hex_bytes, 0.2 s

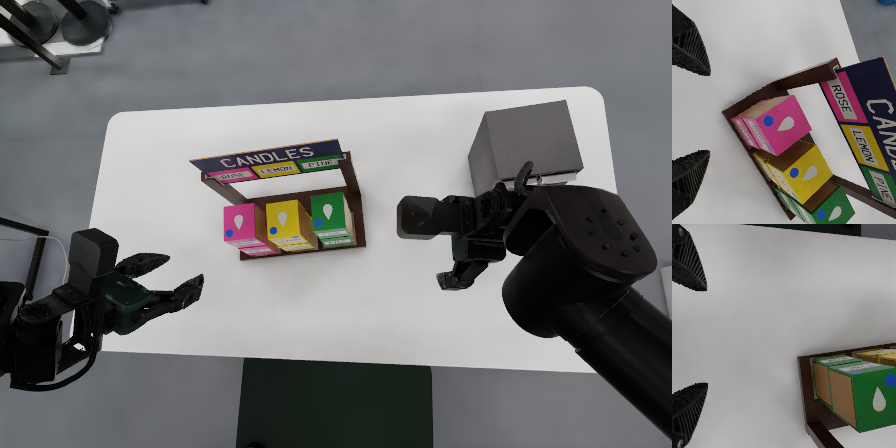R 68 693 123, -31 95 1, 4 1 100, 81. L -364 653 97, 24 85 47, 89 0 -45, 69. Camera 861, -15 96 24, 99 15 0

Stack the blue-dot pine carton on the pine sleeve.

done
